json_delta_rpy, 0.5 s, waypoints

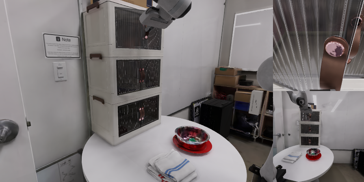R 633 -33 678, 81 3 -58, 3 -100 0, 0. Camera 42 605 532, 71 -66 -23, -68 -73 -1

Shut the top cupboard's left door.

{"arm": {"position": {"x": 40.1, "y": -12.4, "z": -0.4}, "rotation": {"roll": 0.0, "pitch": 0.0, "yaw": -0.8}}}
